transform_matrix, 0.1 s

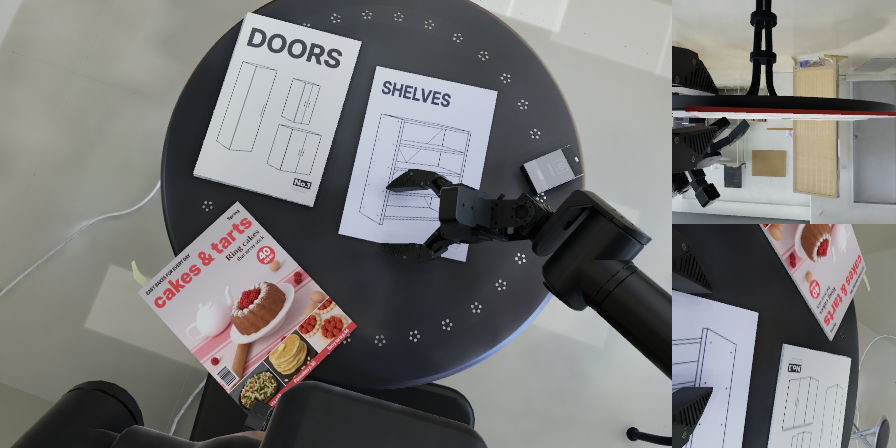R 385 12 11, -9 74 -66, 98 17 5, 87. L 45 122 3, 99 -14 -4, 4 -1 100, 31. Camera 154 34 1048, 19 5 -98, 26 -97 0
right matrix: -0.147 0.985 -0.093 0.385 0.647 0.167 0.744 0.012 0.748 0.049 -0.662 0.011; gripper: 0.087
left matrix: 0.137 0.040 0.990 0.045 0.991 -0.010 -0.136 0.122 0.004 0.999 -0.041 0.003; gripper: 0.031

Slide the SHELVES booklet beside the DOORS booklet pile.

right gripper: 0.085
left matrix: 0.140 0.035 0.990 0.047 0.990 -0.008 -0.140 0.122 0.003 0.999 -0.035 0.004; gripper: 0.032
